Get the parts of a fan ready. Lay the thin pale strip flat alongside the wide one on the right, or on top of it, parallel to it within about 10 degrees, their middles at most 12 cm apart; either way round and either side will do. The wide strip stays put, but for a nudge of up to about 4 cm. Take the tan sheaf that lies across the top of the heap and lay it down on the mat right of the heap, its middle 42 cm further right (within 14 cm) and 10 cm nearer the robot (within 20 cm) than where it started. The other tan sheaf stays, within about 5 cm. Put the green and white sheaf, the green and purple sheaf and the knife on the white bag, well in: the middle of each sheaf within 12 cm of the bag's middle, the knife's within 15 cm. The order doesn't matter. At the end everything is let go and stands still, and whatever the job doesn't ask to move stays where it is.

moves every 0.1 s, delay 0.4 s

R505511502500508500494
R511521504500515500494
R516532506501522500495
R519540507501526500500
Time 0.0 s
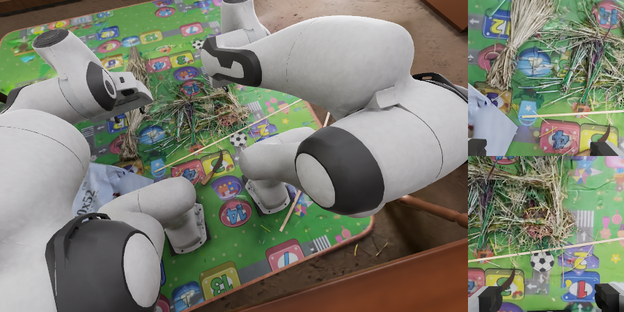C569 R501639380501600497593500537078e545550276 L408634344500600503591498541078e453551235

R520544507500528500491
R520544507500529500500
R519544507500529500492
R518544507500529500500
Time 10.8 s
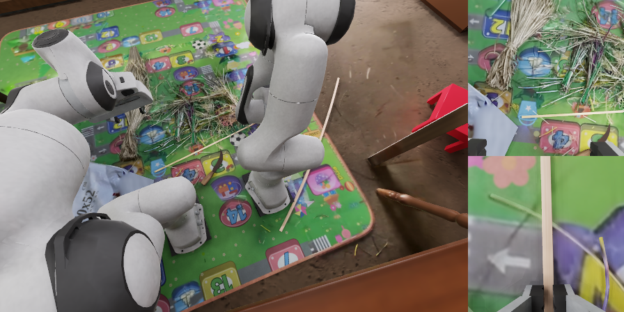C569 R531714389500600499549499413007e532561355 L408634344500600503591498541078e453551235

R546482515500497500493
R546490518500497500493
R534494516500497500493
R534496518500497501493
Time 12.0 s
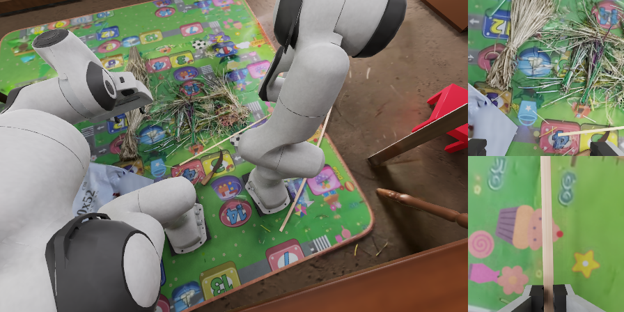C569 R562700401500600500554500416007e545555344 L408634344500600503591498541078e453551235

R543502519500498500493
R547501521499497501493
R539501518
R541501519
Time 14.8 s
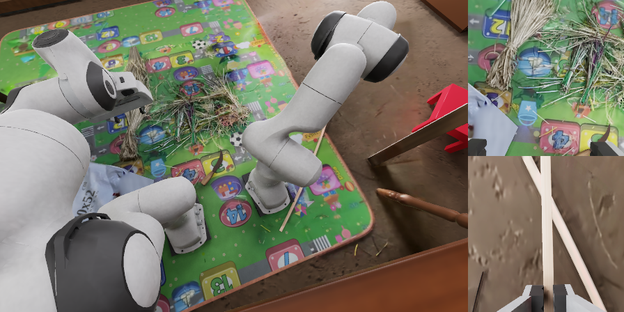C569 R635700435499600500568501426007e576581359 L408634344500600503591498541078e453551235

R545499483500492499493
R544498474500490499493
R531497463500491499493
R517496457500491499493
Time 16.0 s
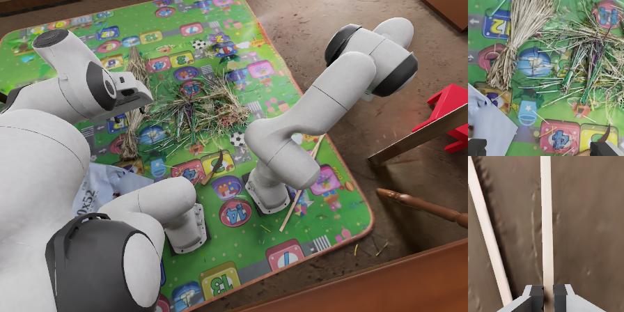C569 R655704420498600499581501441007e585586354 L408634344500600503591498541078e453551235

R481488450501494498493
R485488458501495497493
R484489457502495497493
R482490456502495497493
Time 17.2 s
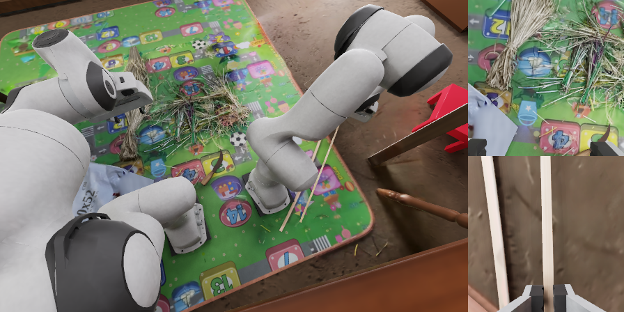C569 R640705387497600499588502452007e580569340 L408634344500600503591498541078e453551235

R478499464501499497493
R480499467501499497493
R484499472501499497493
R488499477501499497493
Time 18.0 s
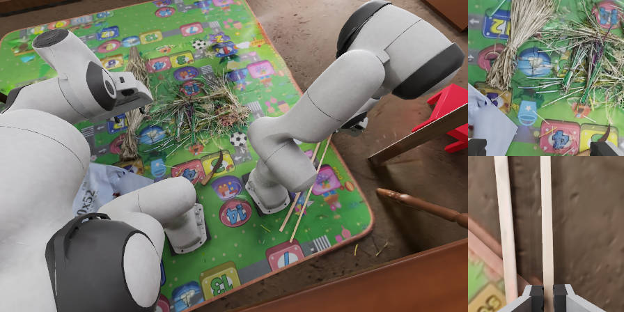C569 R626710370497600499589502454007e577564335 L408634344500600503591498541078e453551235

R502500492
R503502493
R504505494
R504506494
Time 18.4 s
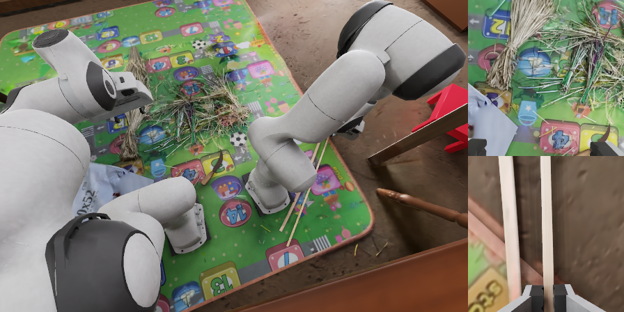C569 R623711366498600499589502454007e578564335 L408634344500600503591498541078e453551235

R505505495
R505503495
R506501495
R506500496
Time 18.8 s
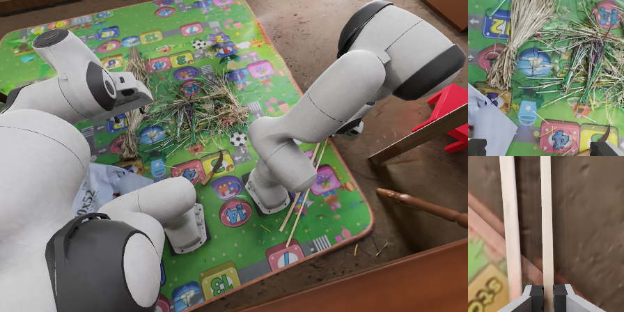C569 R623712366498600500589502454007e578564335 L408634344500600503591498541078e453551235

R506499496
R505499496
R503500496500501499517
R501500498500501500517
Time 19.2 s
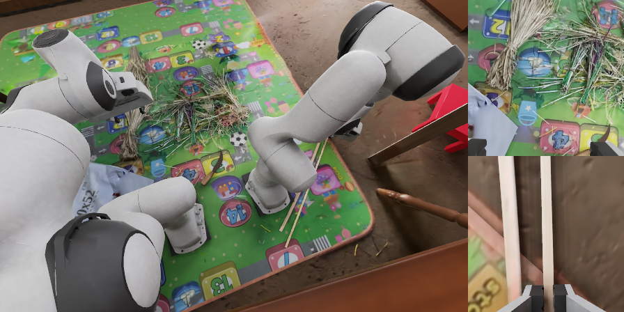C569 R622713365498600500589502455007e579565335 L408634344500600503591498541078e453551235

R499500500500501500516
hold
R499500502
R499500502
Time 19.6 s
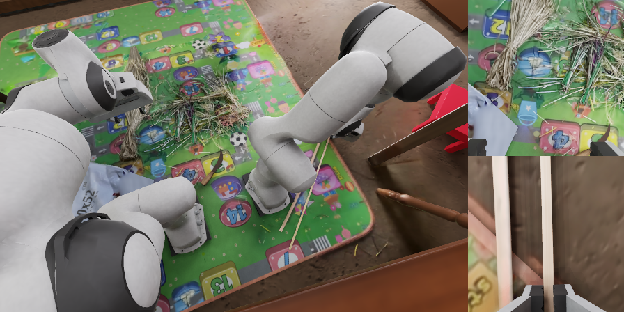C569 R624713364500600500590500456016e579565334 L408634344500600503591498541078e453551235

R499500502
R499500502
hold
hold
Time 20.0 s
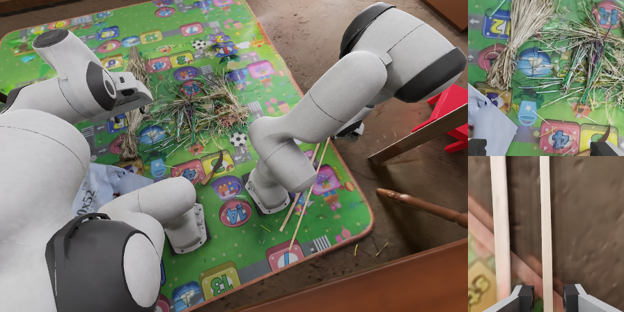C569 R624713364500600500590500456023e579565334 L408634344500600503591498541078e453551235

hold
hold
hold
hold
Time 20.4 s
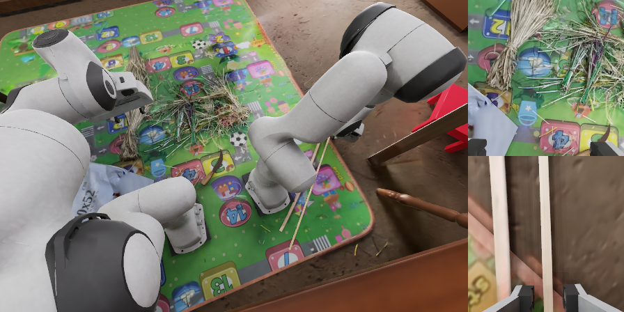C569 R624713364500600500589500455023e579565334 L408634344500600503591498541078e453551235

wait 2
R500483500500498500500
R501467499500497500500
R497445501500494500500
R492427500499491501500
R478432503499486501500
R466444506499483501500
R459461506499482501500
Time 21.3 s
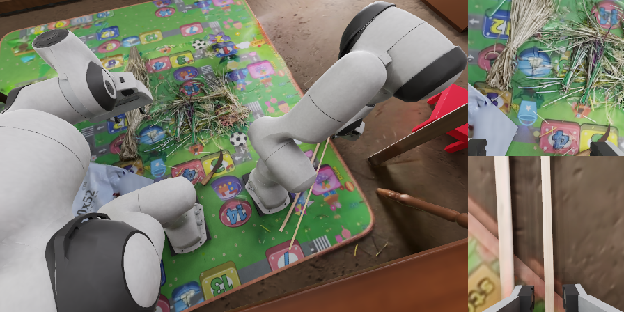C569 R624711365501600501590500456023e577563333 L408634344500600503591498541078e453551235

R454476508499481501500
R453485510498481501500
R453489512498481501500
R465491508498486501500
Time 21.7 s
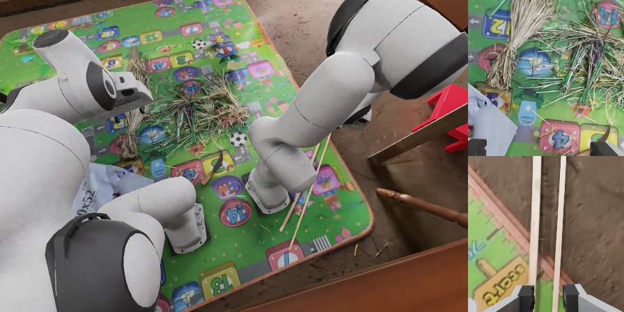C569 R620694370501600501594499465023e565554327 L408634344500600503591498541078e453551235

R466490509499486501500
R465490510499485501500
R460490512499483501500
R468491508499486501500
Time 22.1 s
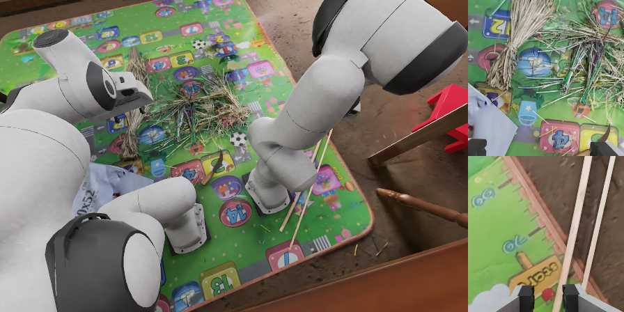C569 R607691376501600501598499481023e557550325 L408634344500600503591498541078e453551235

R467490509499486501500
R465490510499485501500
R460490513499484501500
R468491509498487501500
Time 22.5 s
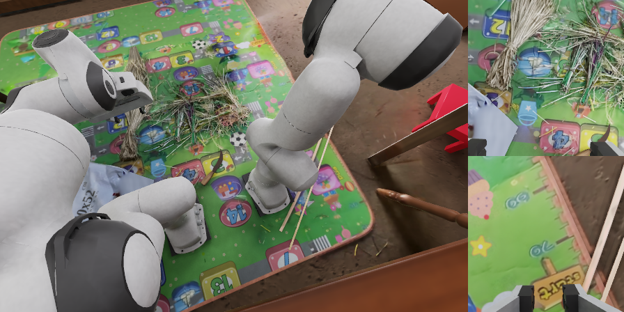C569 R597690381501600501600499494023e553549326 L408634344500600503591498541078e453551235

R467491509498487501500
R466491510498486501500
R461490513498485501500
R468491508498487501500
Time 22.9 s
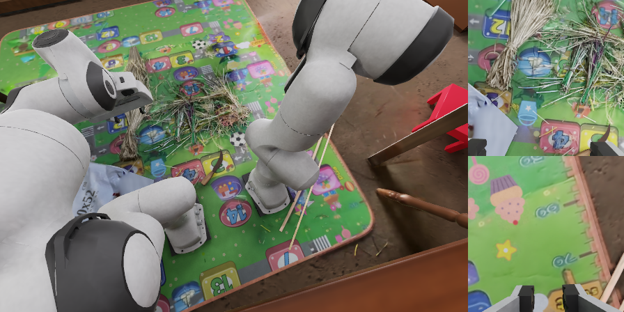C569 R587688387501600501600499507023e549548326 L408634344500600503591498541078e453551235

R467491508498487501500
R466492509499486501500
R461492511499484501500
R469493507498487501500
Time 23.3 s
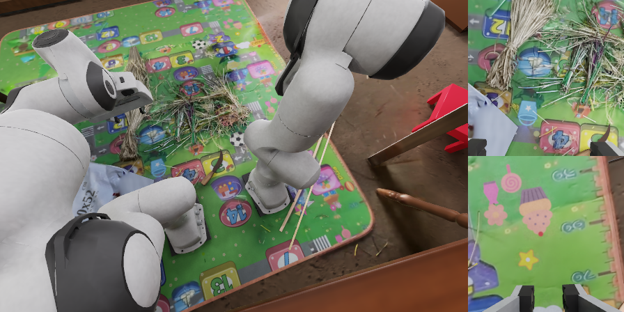C569 R576687392501600501598499519023e545548327 L408634344500600503591498541078e453551235

R467493508498487501500
R466493509498486501500
R461492512498484501500
R470493510498487501500
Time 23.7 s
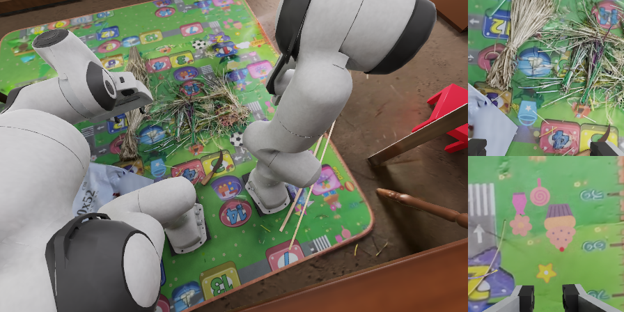C569 R566686397501600502595499532023e542547327 L408634344500600503591498541078e453551235

R469493510498486501500
R467493511498485501500
R462494513497483501500
R470495510497486501500
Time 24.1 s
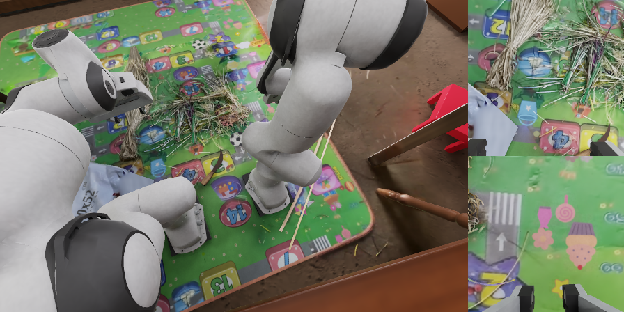C569 R555686401501600502590498544023e539547328 L408634344500600503591498541078e453551235

R468496510497485501500
R467498511497484501500
R461499513497482500500
R470500510497486500500
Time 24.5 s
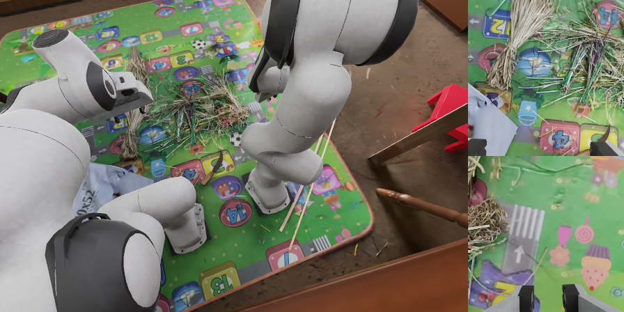C569 R544684405501600502584498555023e537547328 L408634344500600503591498541078e453551235

R469501510497485500507
R467501511497485500507
R461501512497483500505
R470501510496487500500
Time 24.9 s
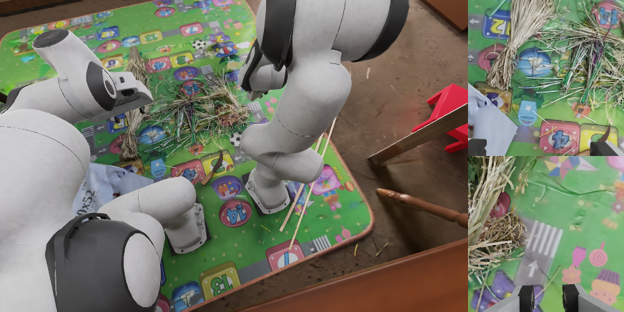C569 R533683408500600503575498566023e535548329 L408634344500600503591498541078e453551235

R469502509496486500505
R467502510497485500505
R461503511497483500500
R456503511497481500505
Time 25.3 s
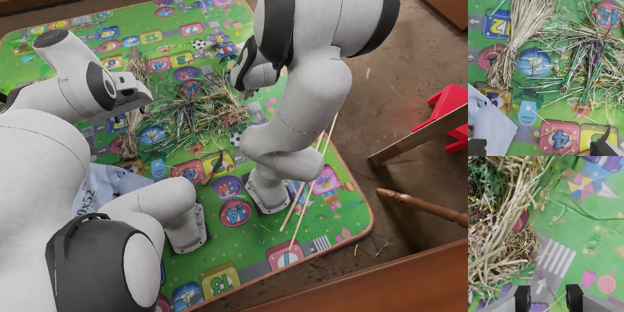C569 R522683411500600503565498576029e534548332 L408634344500600503591498541078e453551235

R454504510496481500505
R455504510496481499500
R456504511496481499505
R456504511497480499505
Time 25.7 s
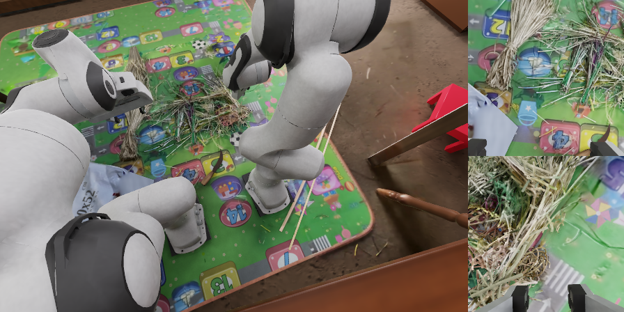C569 R511683414500600503554498584033e533550335 L408634344500600503591498541078e453551235

R456504511497481499500
R456505511497480499505
R456505511497480499505
R456505512497480499500
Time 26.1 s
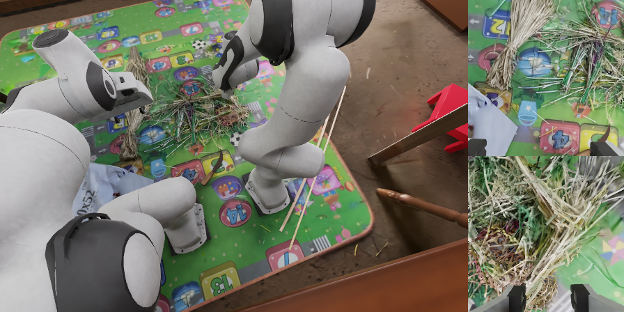C569 R496684416499600503538498593038e532552340 L408634344500600503591498541078e453551235

R456506512497480499505
R456507512497479498505
R458507512497480498500
R462514512497481498500
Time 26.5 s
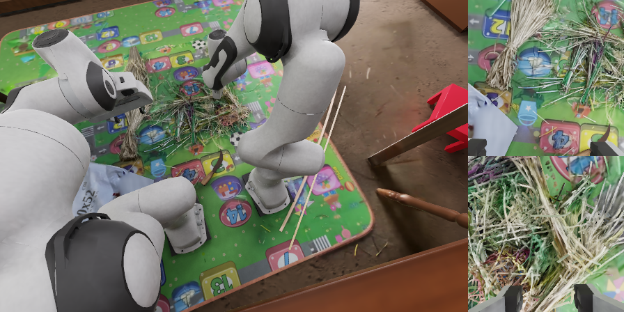C569 R481684418499600503521497598043e529555346 L408634344500600503591498541078e453551235

R469519512497482498500
R476523511497484498500
R482523511497487498500
R490518511497490498500
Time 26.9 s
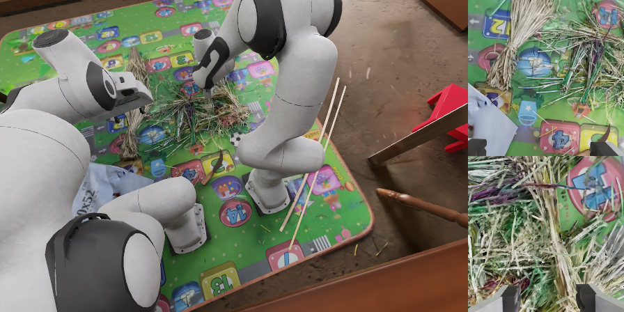C569 R467685420499600503503497600046e527559352 L408634344500600503591498541078e453551235

R495516510498492498500
R499514510499493497500
R501513509499494497500
R501512508499494497500
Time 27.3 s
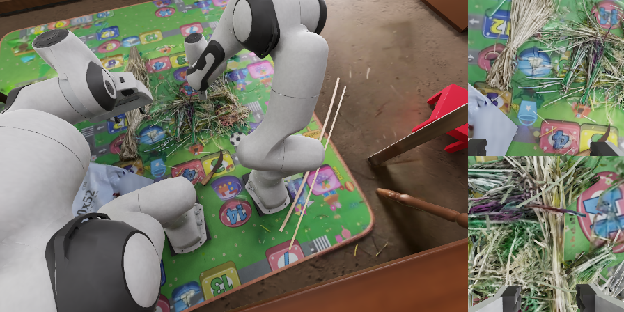C569 R458691421498600501491498600046e524564359 L408634344500600503591498541078e453551235

R501511507499494498500
R501510507499494498500
R501510507499495498500
R501509508500495498500
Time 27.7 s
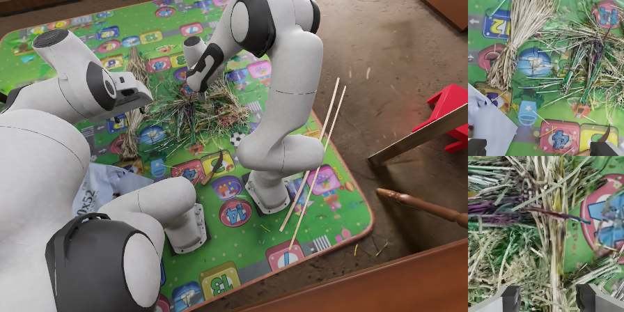C569 R456695422498600501487499599046e523568362 L408634344500600503591498541078e453551235

R502506508500496498500
R503504507500496498500
R504502507500497499500
R504501507500497499500
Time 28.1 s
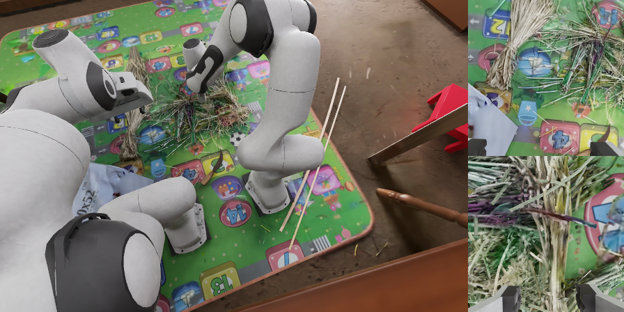C569 R455697422498600500484500599046e522570364 L408634344500600503591498541078e453551235

R505501507500497499500
R504501506
R503501504
hold
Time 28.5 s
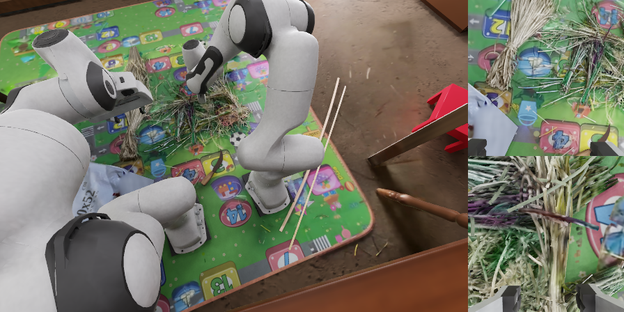C569 R455698422499600500483500599046e522571365 L408634344500600503591498541078e453551235

hold
hold
hold
hold
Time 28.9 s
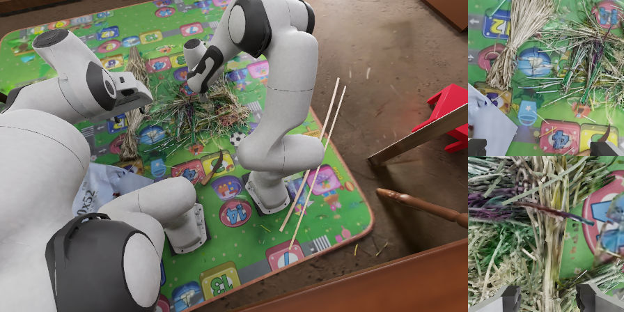C569 R456699424499600500481499598046e522571365 L408634344500600503591498541078e453551235

hold
hold
R500502500500502500500
R499505500
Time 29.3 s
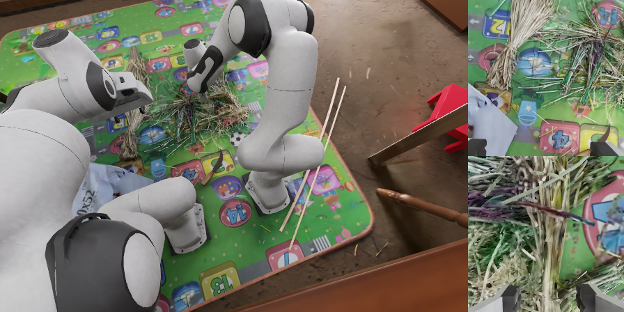C569 R456699424499600500480500598046e522571365 L408634344500600503591498541078e453551235

R499506501500503500500
R498509501500505500500
R498510502500506500500
R497509502500506500500
R497510502500506501500
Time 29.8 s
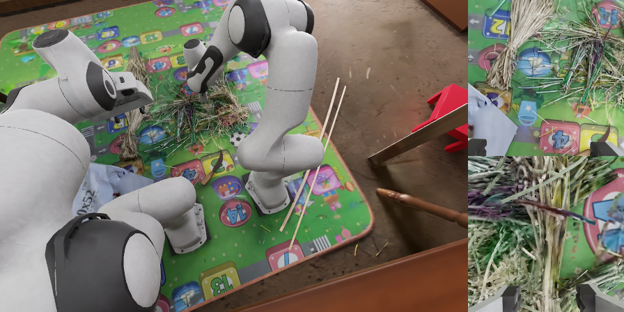C569 R456699424500600500481500598046e521572365 L408634344500600503591498541078e453551235

R496510502500506501500
R497509502501506501500
R497510502501506501500
R496510502501505501500
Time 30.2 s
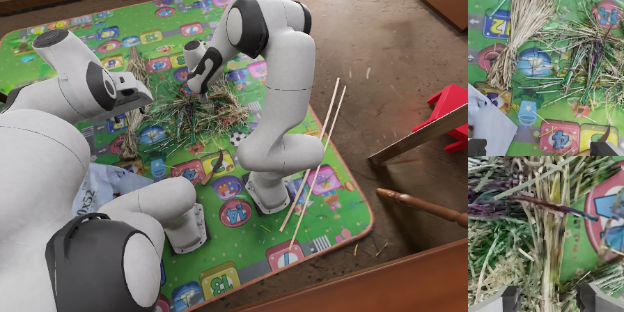C569 R456701424501600499483501599046e520573366 L408634344500600503591498541078e453551235

R496509501501504502500
R496510501502503502500
R496510502502503502500
R496510502502503502500
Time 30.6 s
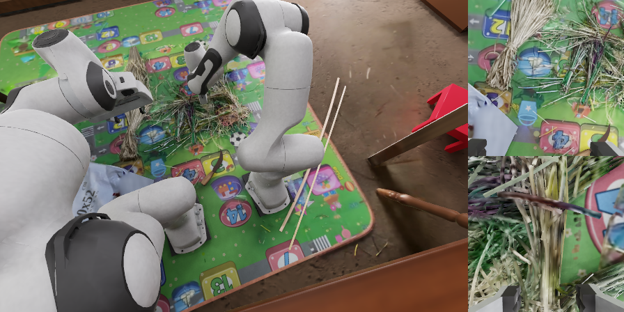C569 R456704425501600498486502599046e520574367 L408634344500600503591498541078e453551235

R496510502502503502500
R496510502502502502500
R496510502503502502500
R496509502503502502500
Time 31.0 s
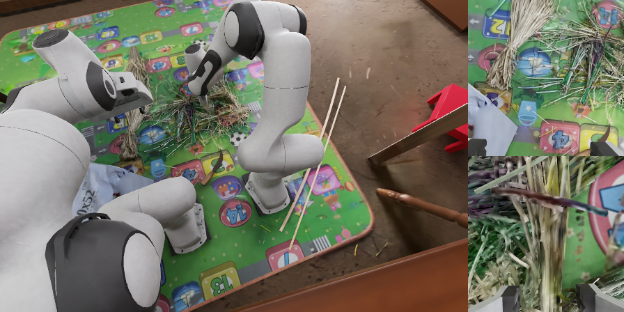C569 R456706424502600498486503599046e519576369 L408634344500600503591498541078e453551235

R496506502503503502500
R496504502503503502500
R496502502503502502500
R496502502503502502500
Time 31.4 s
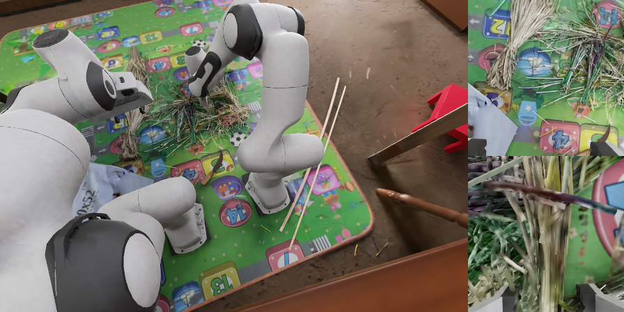C569 R456709424502600497486503599046e518577369 L408634344500600503591498541078e453551235

R497501502502502502500
R498502501502502502500
R499501500
R499501500
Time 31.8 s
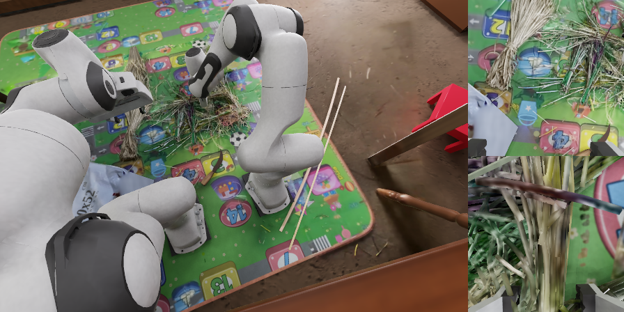C569 R456710425502600498487502599046e518578370 L408634344500600503591498541078e453551235

hold
hold
R501500498499500500460
R501500498499500500460
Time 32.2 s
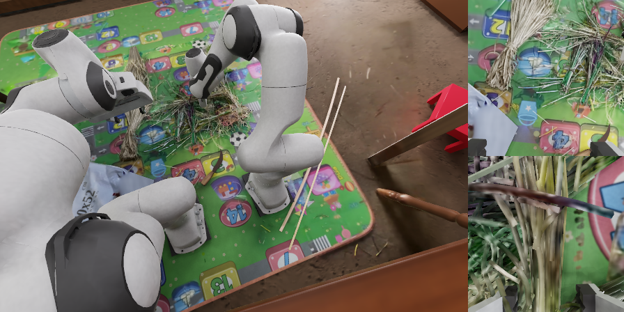C569 R455710425500600500488500599046e518578370 L408634344500600503591498541078e453551235

R501500498499500500468
R502501498499500500483
R502501498499500500483
R502500499499500500483
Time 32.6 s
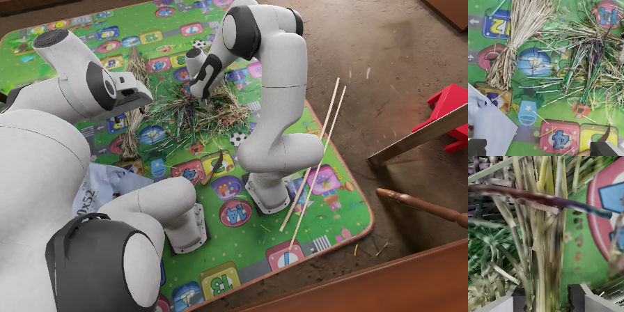C569 R455710425500600500489500599025e518578370 L408634344500600503591498541078e453551235

R502500499
R502500499
R502500499
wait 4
R500484499
R500467499
R503445500
R507426501
R523428501502505498490
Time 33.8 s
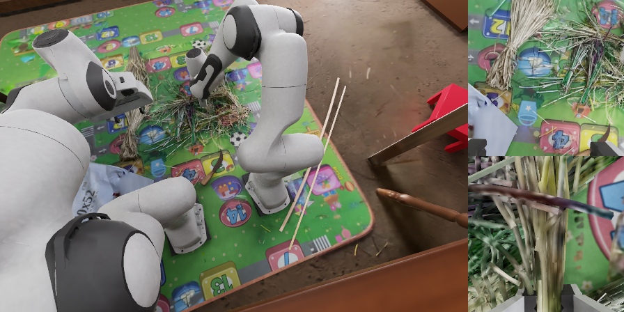C569 R455710425500600500489500599017e518578370 L408634344500600503591498541078e453551235

R538437499502511498490
R549459496501514498490
R554476494500515498490
R553487494500515498490
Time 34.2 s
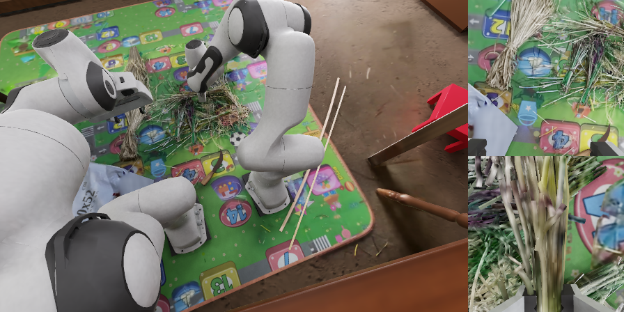C569 R456699427498600499491501600017e522573366 L408634344500600503591498541078e453551235

R535491495501511499490
R533492497502511499490
R533491499503513500490
R540491501503516500490
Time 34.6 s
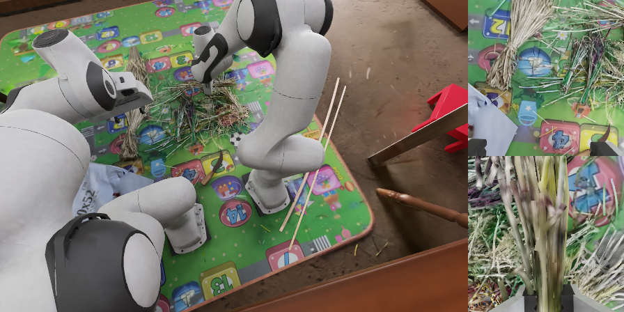C569 R470688427499600499505501600017e527563358 L408634344500600503591498541078e453551235

R531490501503513500490
R534490502503513500490
R535491502503514500490
R540491502503516499490
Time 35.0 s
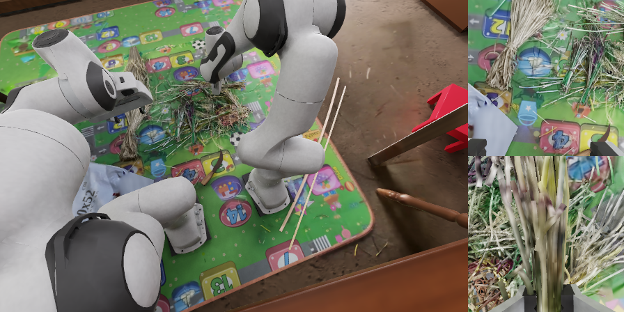C569 R481689426500600497517503599017e530561355 L408634344500600503591498541078e453551235

R531491502503513499490
R532491502503514499490
R534491502503515500490
R540491503503516500490
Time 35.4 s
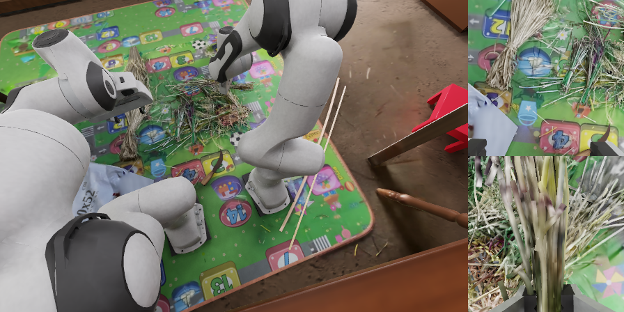C569 R493689427499600497529503596017e533559352 L408634344500600503591498541078e453551235

R531491503504513500490
R533491503504513499490
R534491503503514499490
R539491503503516499490
